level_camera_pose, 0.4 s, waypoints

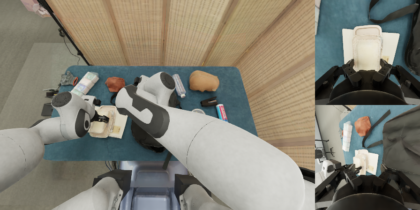R -148 634 248, -57 82 6, 81 58 -8, 85. L -344 743 180, -1 100 0, 100 1 -9, 85. Camera 835, 1 93 36, 100 -1 0
R463658312443582506581558492085 L414686295499600500600501491085

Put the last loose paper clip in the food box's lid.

R463658312443582506581557492085 L414686295498600500600502491085
